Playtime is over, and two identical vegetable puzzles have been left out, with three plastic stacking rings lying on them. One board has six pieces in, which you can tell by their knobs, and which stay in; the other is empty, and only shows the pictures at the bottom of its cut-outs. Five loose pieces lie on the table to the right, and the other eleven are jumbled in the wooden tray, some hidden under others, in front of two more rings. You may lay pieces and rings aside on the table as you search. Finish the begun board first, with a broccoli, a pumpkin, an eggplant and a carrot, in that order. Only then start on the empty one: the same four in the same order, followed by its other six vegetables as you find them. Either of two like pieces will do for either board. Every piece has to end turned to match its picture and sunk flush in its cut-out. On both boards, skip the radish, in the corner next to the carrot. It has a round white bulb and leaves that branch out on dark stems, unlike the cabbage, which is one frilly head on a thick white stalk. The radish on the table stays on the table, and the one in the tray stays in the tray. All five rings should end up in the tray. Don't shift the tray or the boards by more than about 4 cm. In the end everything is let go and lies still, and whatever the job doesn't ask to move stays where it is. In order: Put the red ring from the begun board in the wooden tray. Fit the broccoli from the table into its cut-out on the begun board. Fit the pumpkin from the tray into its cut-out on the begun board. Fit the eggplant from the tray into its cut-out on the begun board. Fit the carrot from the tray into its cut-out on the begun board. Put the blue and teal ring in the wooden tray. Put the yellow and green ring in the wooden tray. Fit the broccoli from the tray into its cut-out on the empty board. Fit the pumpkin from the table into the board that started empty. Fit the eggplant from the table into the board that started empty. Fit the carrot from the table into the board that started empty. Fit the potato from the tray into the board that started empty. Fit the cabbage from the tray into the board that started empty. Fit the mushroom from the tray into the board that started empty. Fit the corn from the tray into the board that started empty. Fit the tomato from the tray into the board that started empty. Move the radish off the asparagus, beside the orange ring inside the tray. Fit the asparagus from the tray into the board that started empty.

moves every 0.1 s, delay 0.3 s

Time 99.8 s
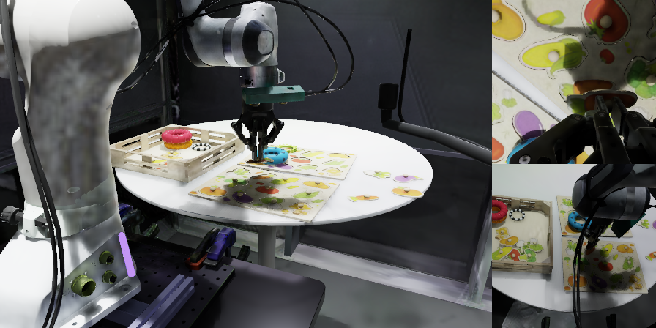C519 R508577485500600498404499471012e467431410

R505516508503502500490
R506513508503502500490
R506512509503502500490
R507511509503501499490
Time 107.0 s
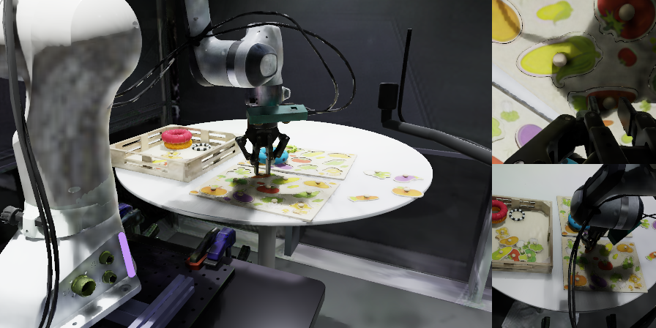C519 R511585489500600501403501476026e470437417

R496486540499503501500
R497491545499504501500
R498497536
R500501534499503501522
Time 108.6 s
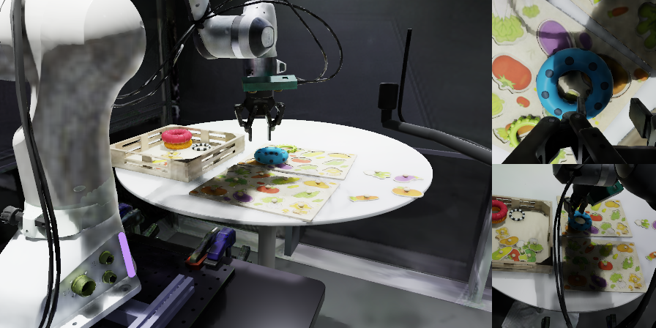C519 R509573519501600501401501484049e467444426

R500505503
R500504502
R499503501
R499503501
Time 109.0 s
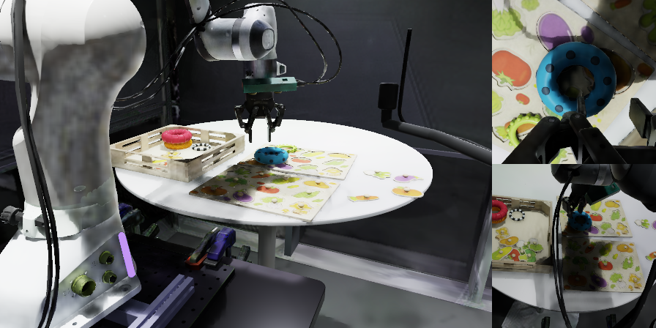C519 R510575520501600500401501484049e468445428

R499503501
R499502501
R499502501
hold
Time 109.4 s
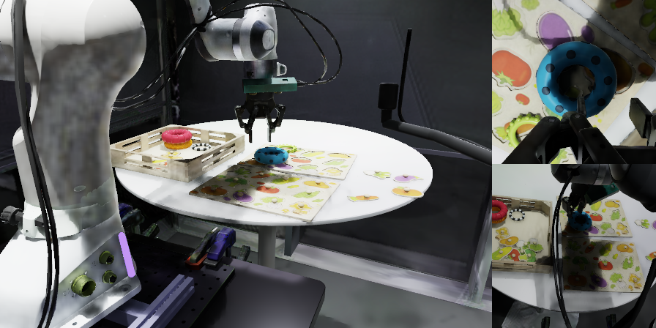C519 R510575521501600500401501484049e468446428

hold
hold
R498499501
R498499501
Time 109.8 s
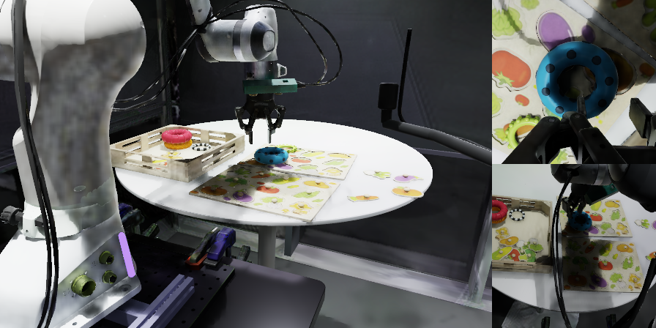C519 R510576521501600499401500485049e468447429

R498499500
hold
hold
hold
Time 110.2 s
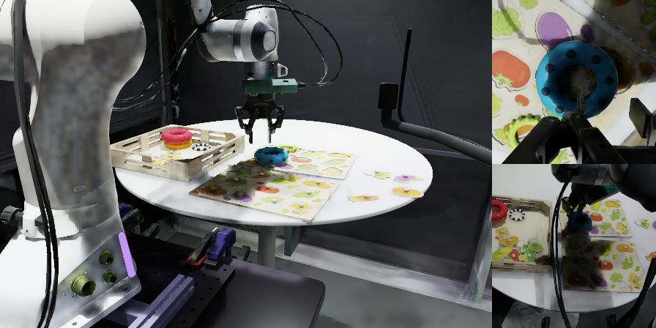C519 R510576521500600500401500485049e468447429

hold
R501504494
R503508489
R503515487
R502520488
R501521491
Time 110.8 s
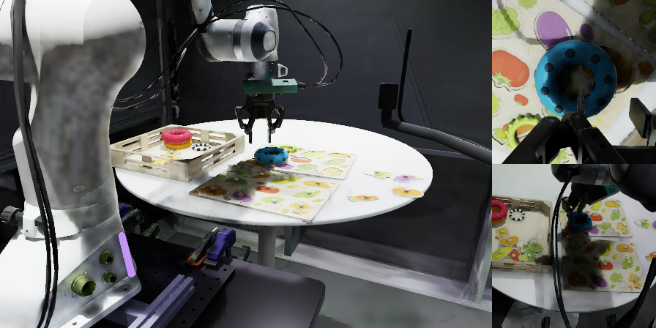C519 R510576521499600500401499485049e469447429

R500520495
R500515497
R500513499503499499500
R500511499503499498500
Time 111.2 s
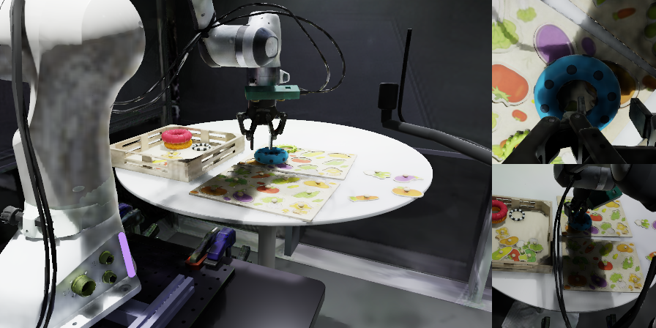C519 R511580517499600498401498485049e470448429

R500511499
R500512499
R500512499
R500509500
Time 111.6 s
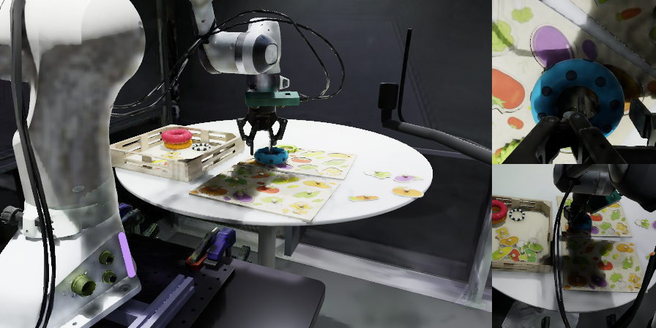C519 R511583517499600499401499485049e470449430

R500506500
R501504500
R501502500
R501502500
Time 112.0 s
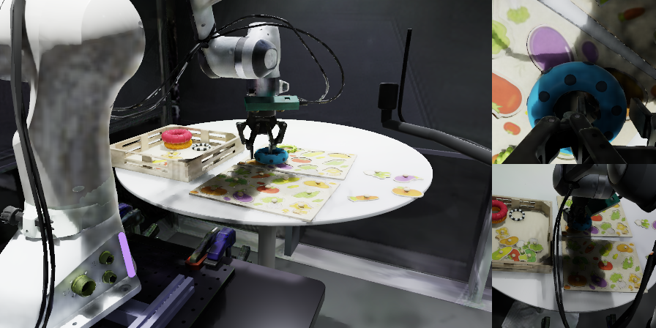C519 R510586517499600499401499485049e471450431

R500502499
R500502498
hold
hold
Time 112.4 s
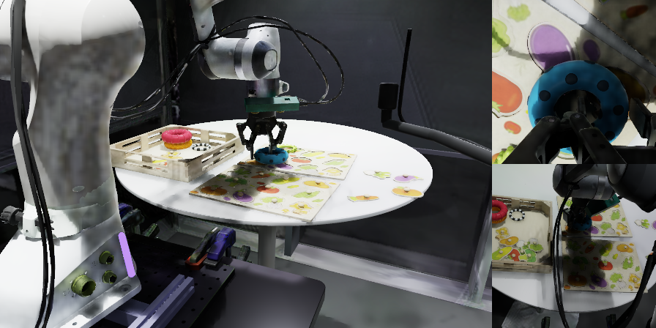C519 R511586517500600500401500485049e471450431

hold
R500498500
R500498500
R500498500
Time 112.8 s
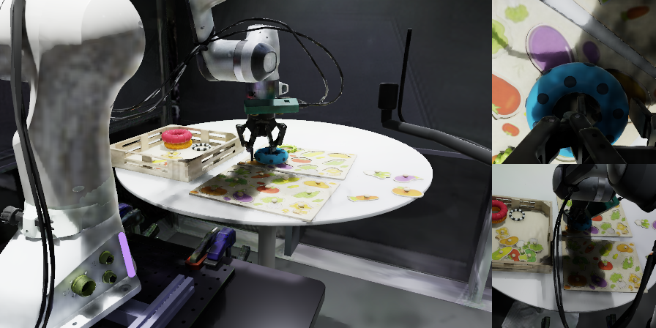C519 R510587517500600501401500485049e471450431

R500498500
R500498500
R500498500
R501498500
R501498499
R501499499
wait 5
R500500499499500500460
R500500499499500500460
R500500499499500501460
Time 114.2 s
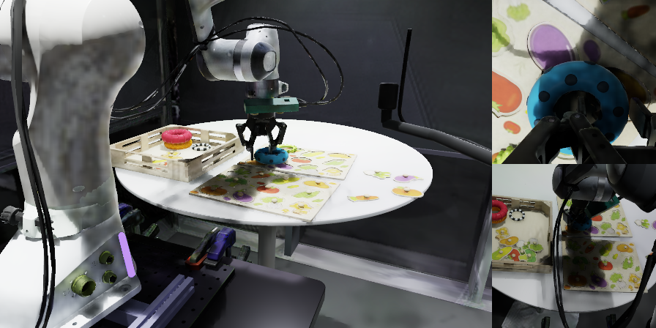C519 R511587517500600501401500484049e470450431

R500500499499501501465
R500500499499501501470
R500500500500501500470
R500500500500501500470
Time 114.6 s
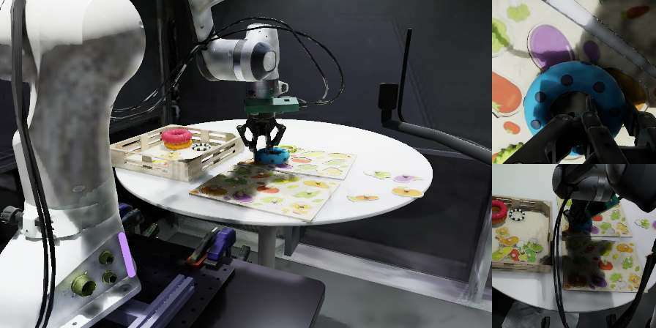C519 R510587517500600501401500484030e470450431

hold
hold
hold
hold
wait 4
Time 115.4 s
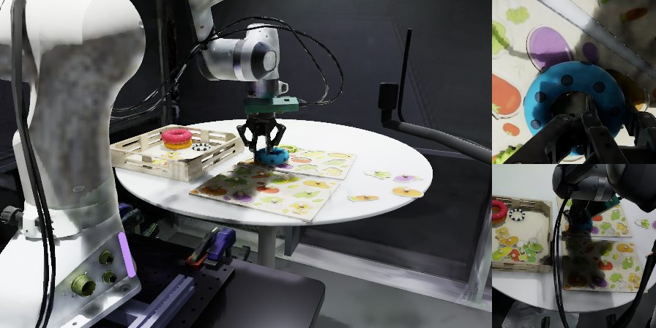C519 R510587517500600500401500485030e470450431

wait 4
R500490501
R500480501
R488467505
R477457508
R463460511
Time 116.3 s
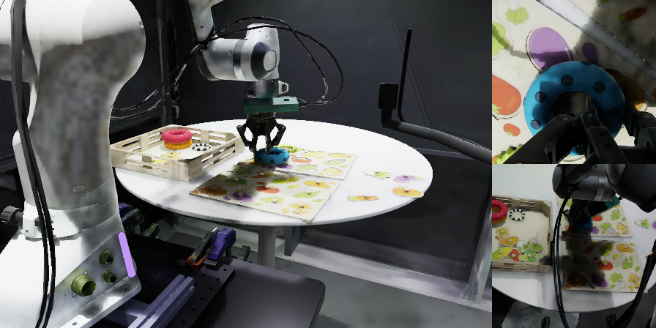C519 R510586517500600500401500485030e470449430

R454467512
R451476511
R451482509
R453484508
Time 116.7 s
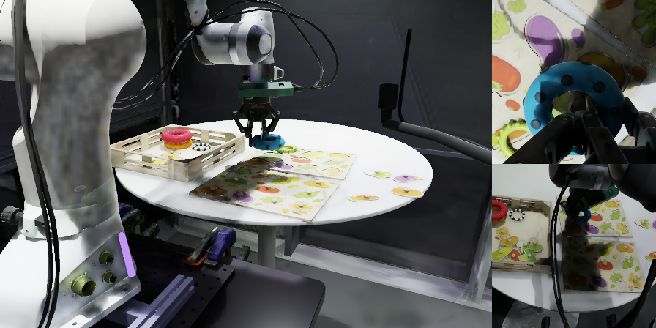C519 R505576520500600500401500486030e467445428

R455484508
R456482508
R455481509
R456481509
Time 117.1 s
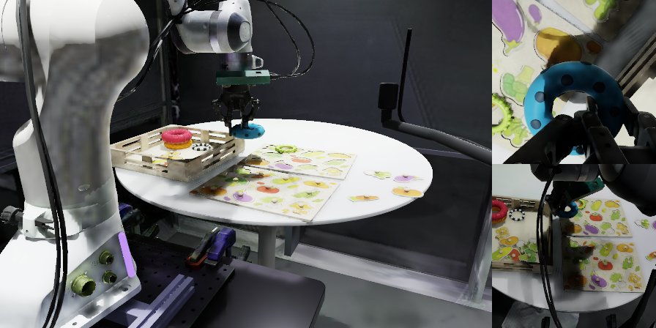C519 R491570524500600500401500485030e461442427

R454484510
R454487512
R456491512
R468509510
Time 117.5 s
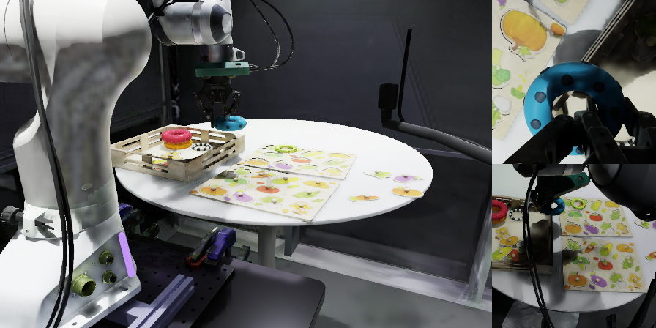C519 R478565528500600500401500485030e456440426

R480526508
R490538506
R498546506
R501547507
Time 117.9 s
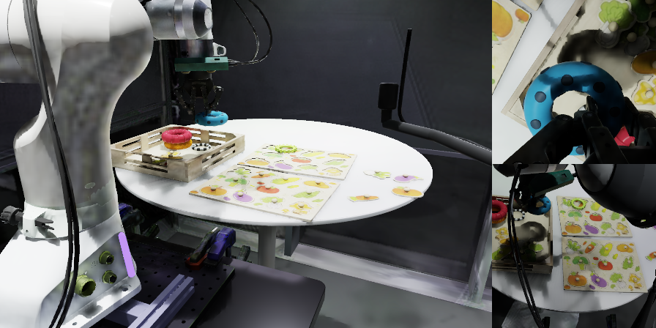C519 R465564530500600500401500485030e452440427

R503541507
R504534508
R504525508
R505520509
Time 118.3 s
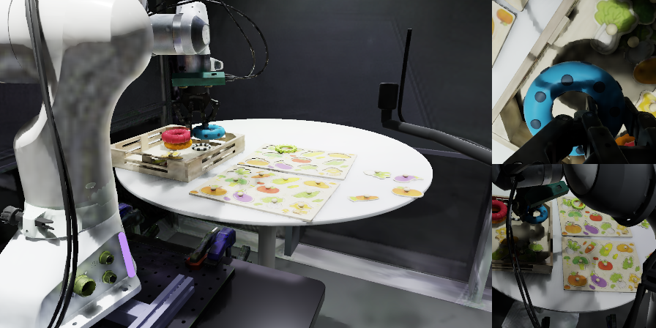C519 R464576529500600498401500485030e452444431

R505516509
R505515509
R505515509
R505515509
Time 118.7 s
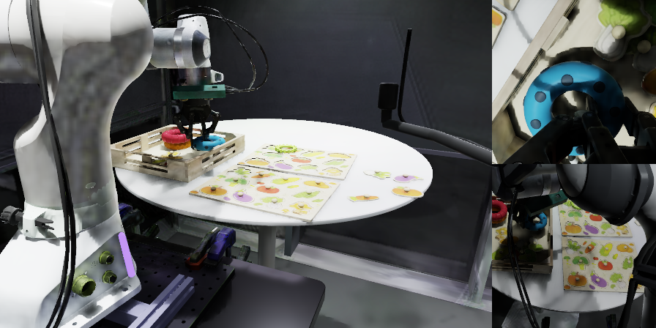C519 R465581528500600498401500485030e452447433

R504516509
R504514510
R504511510
R504508510
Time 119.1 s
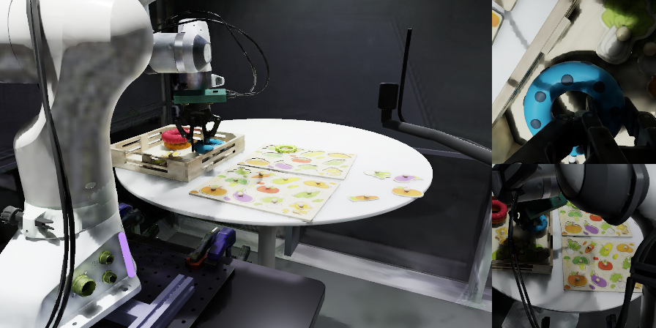C519 R465584528500600498401500486030e453448434

R504506510
R503505510
R503505510
R503505508
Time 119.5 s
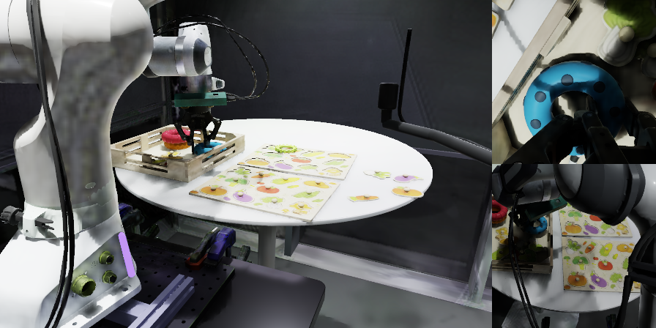C519 R465586528500600498401500486030e453449435

R502505505
R500503503
R499501501
R497499501
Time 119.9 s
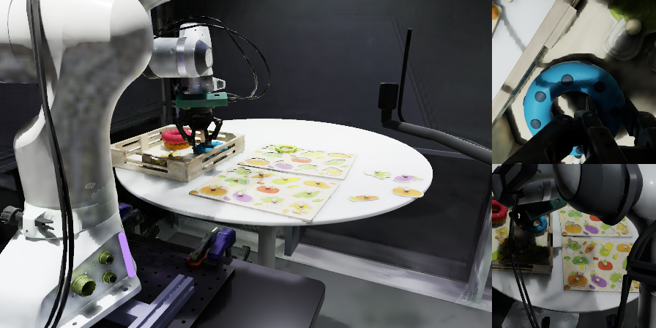C519 R466586530501600500401501486030e453450436

R497498500
R498499499
R499499498
R500499498
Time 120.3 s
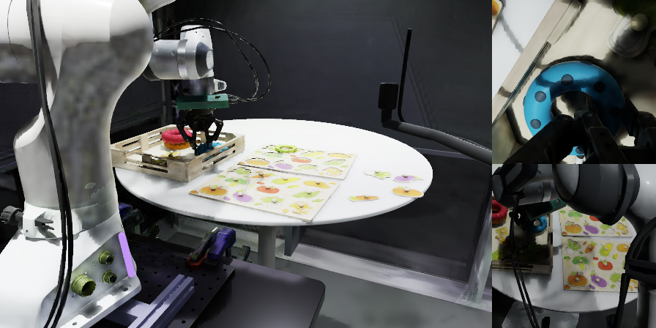C519 R467587531501600500401501486030e454451436

R500499498
R500499498
R500499498
R500499498
R500499498
R500499498
R500499498
R500499498
R500499498
R499499498
R499499498
R500499499500500500515
R500500500500500500515
R500500500500500500515
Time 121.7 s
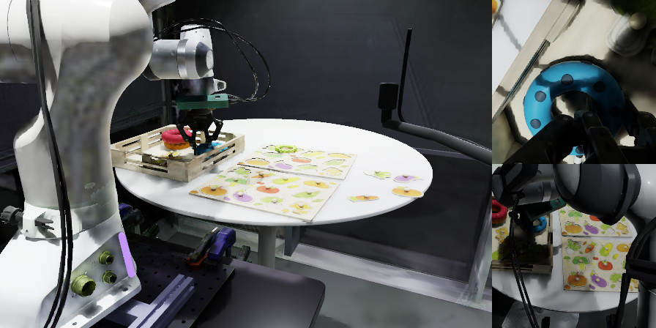C519 R466587531500600500401500485030e454451436

R500500500500500500508
hold
hold
hold
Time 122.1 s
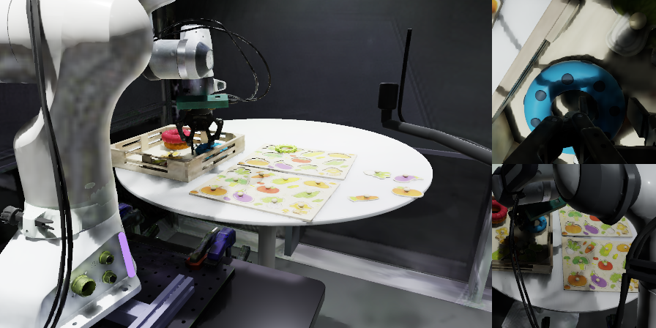C519 R466587531500600500401500485045e454450436

hold
R500488500
R500477500
R507458501500502500500
R514442502499504500500
R527448504499506501500
R537460507499507501500
R544476509500507501500
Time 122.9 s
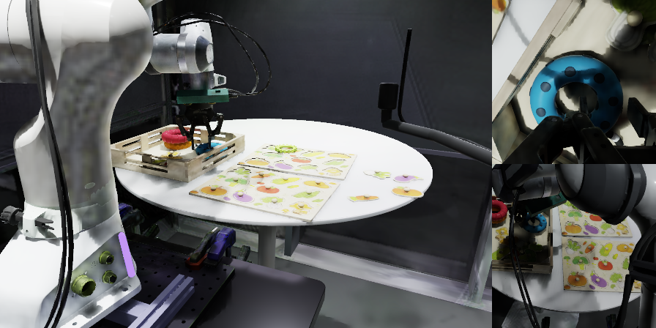C519 R467582532501600501401501485045e454448434

R534491509500505501500
R534501511500504501487
R535505515499504501487
R540508518499505501490
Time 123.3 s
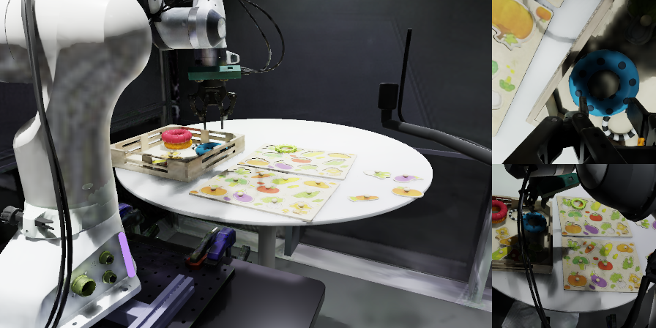C519 R478568533501600501400501491045e456444430

R533509518500504502500
R536510520500504502500
R538510520500505502500
R542509522500505502500
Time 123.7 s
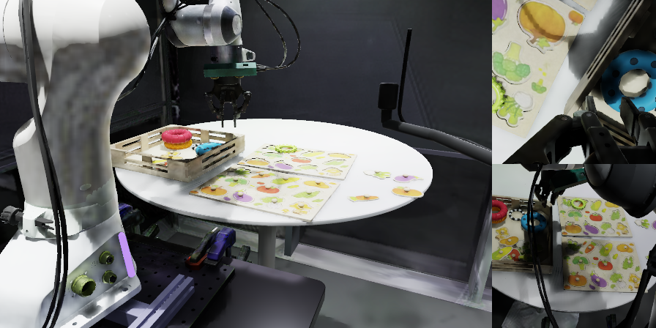C519 R489567534502600500400502495031e460446431

R533508520500504502500
R535508521500504502500
R536509522500505502500
R541509523501505502500
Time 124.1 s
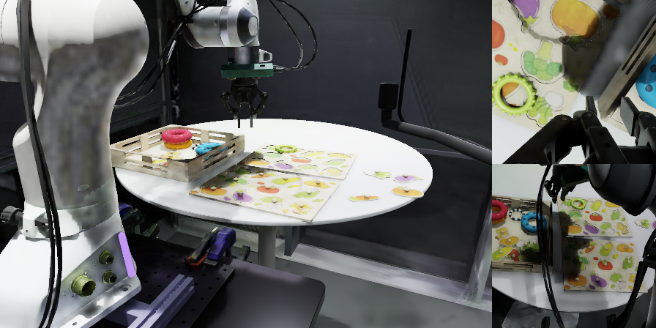C519 R501568536502600500400502499031e465450433

R533509521501504502500
R532515520501504502500
R527519520501504502500
R524521520501504502500
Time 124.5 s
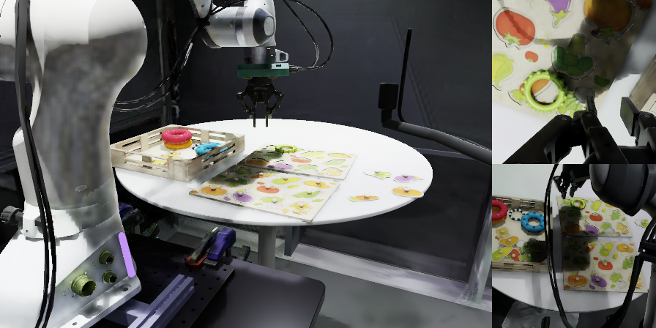C519 R514568539502600500400502503031e469457436

R521521519501503502500
R516519517501502502500
R510518515500502502500
R504518513
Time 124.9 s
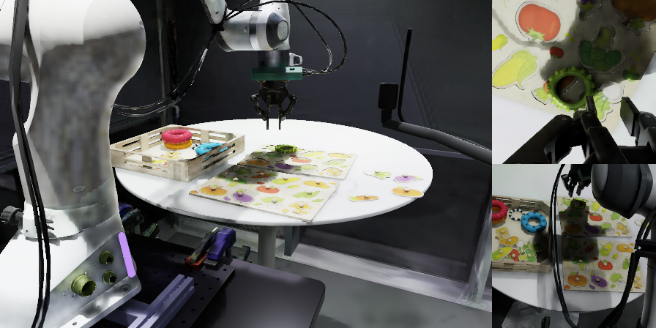C519 R521571541502600500400502507031e473463438

R500517512501502502500
R498517511
R498516510
R499516510501503501500
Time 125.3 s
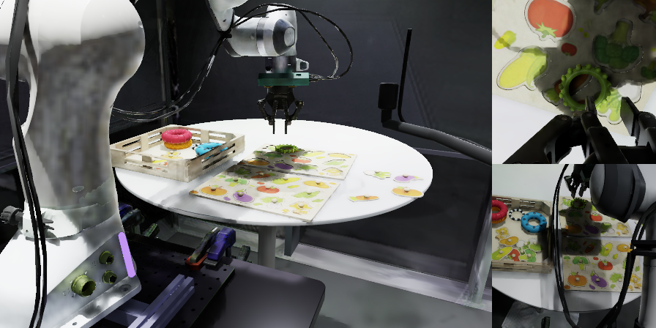C519 R525575542501600499400501508031e475468440

R500516511501503501500
R500513511501503501500
R499511511502503501500
R498508510502503501500
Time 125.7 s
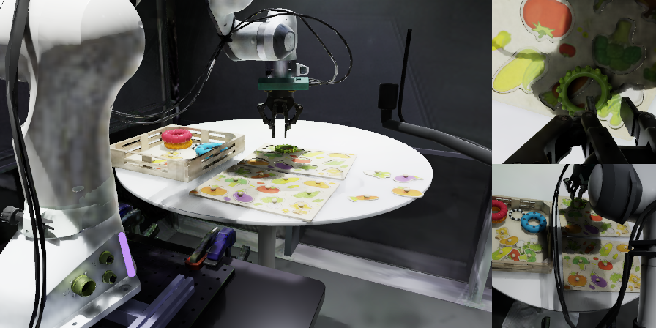C519 R525577542500600499400501509031e476470441

R498507509
R498506509
R498506509
R499506509
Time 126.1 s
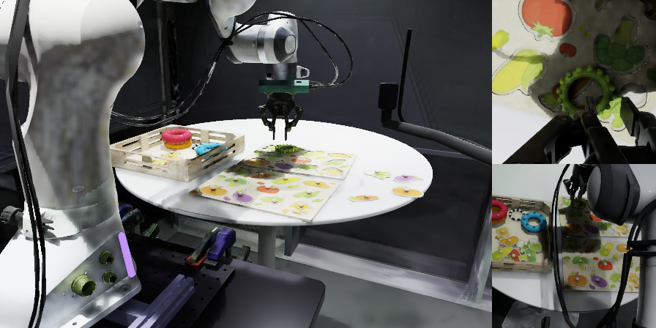C519 R525579543500600499400500509031e476472441

R500505507
R500504505
R499502503
hold
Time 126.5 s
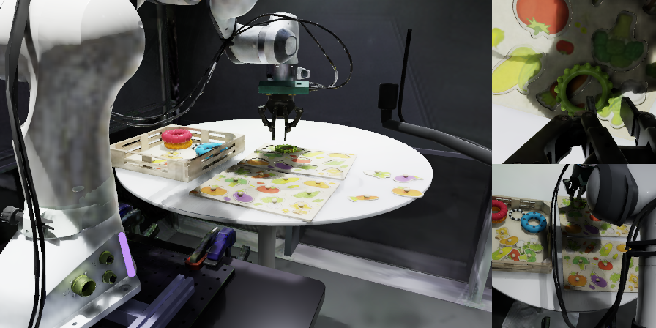C519 R525580544499600500401499511031e476473442

hold
R501498499
R501498498
R500499498
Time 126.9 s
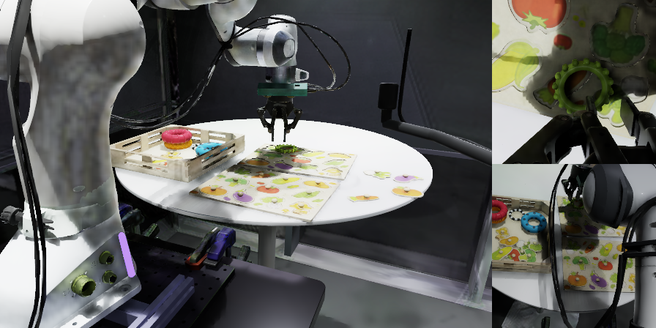C519 R525581545500600501401500511031e475475442

R499499498
R499499498
R499499498
R499499498
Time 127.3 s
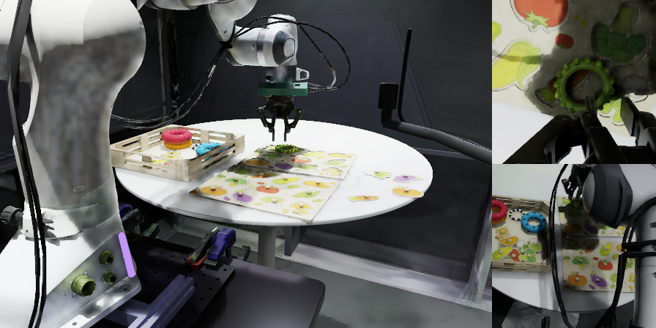C519 R525581545500600501401500511031e475475442

R499499498
R499499498
R499499498
R499499498
R499499498
R499499498
R499504494
R498507491
R498510489
R498507491
R499507494
R499506496
R499507497
R499508498
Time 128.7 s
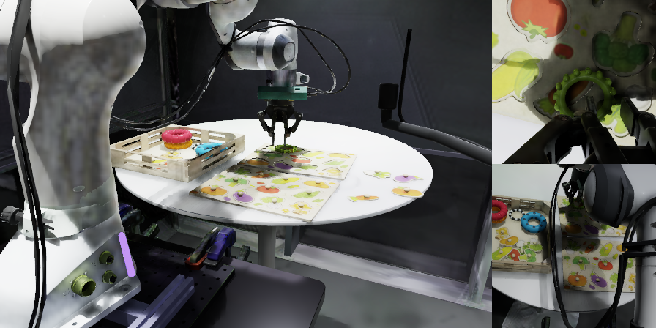C519 R525584543500600500401500512031e475474442

R499509499
R500507500
R500505501
R500504501
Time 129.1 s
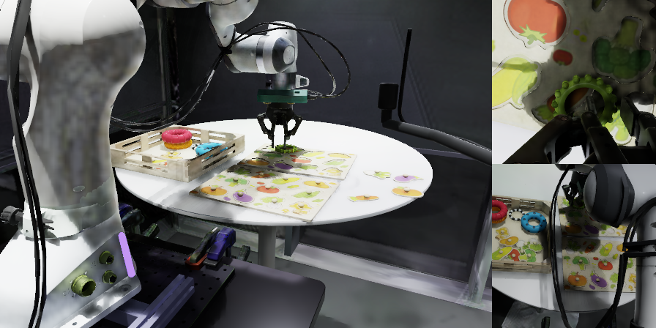C519 R524586542500600499401500512031e476474442

R500503502
R500503502
R501502502
R500502502
R500502501
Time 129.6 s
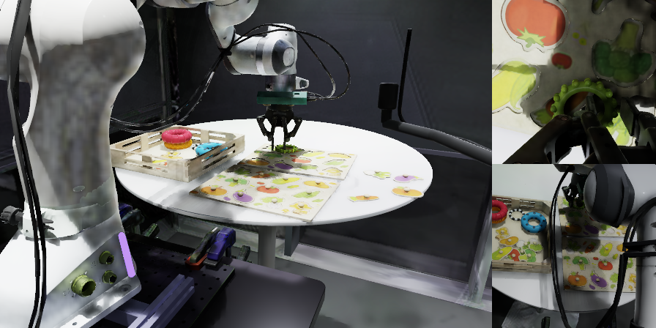C519 R524587542500600499401500512031e476474442

hold
hold
hold
hold
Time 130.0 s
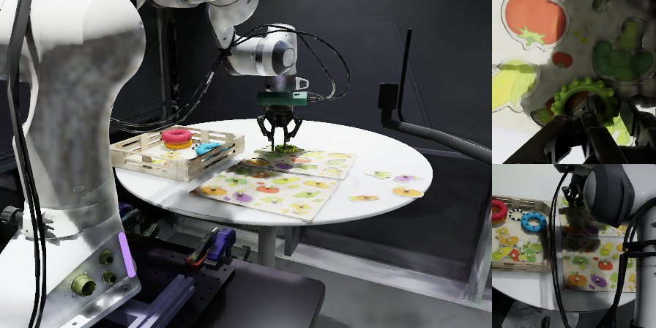C519 R524587542500600500401500512031e476474442

hold
hold
R501500501500499499469
R500500501500499499469
R500500500499500499472
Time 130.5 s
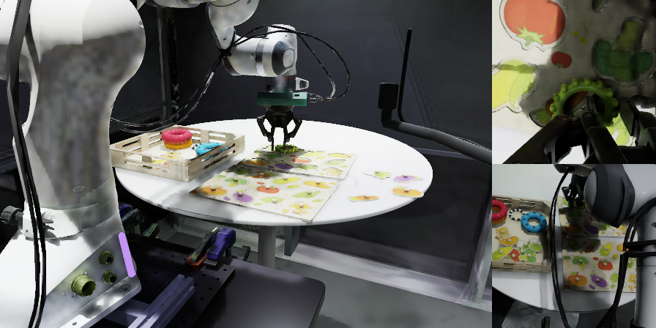C519 R524587542499600500401499512031e476474442

R500500500499500500482
R500500500499500500486
R500500500499500500486
R500500500499500500486
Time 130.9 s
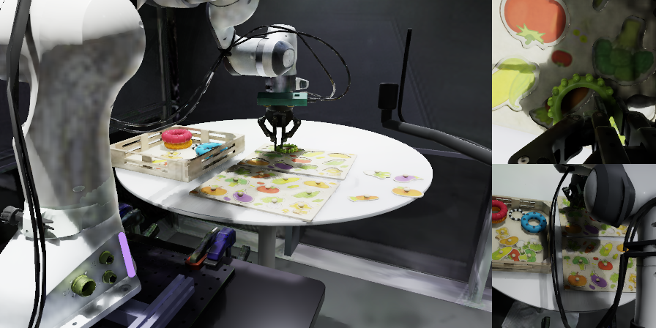C519 R524587542500600501401499511015e476474442

hold
hold
hold
hold
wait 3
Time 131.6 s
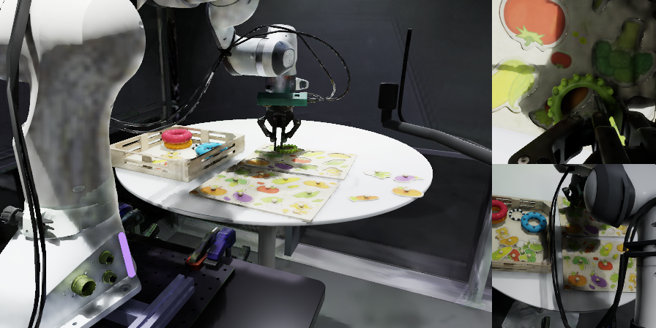C519 R524587542499600500401499511015e476474442

hold
R501490500
R501479500
R492463498
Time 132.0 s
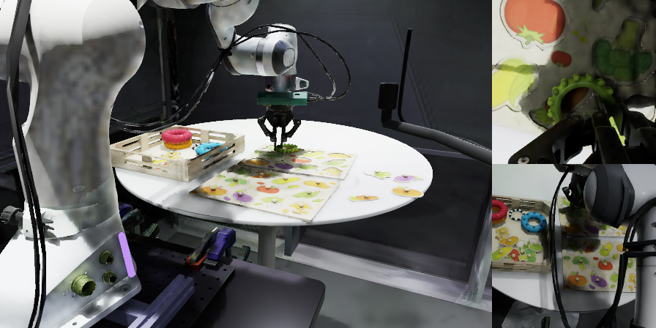C519 R524587542499600500401499511015e476474442

R482450495
R467455490
R455465485
R447478479
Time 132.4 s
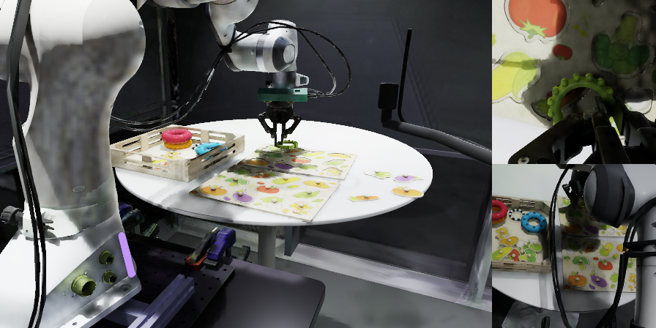C519 R524583544499600501401499511015e475473442

R457489478
R459492478
R459492478
R455491478
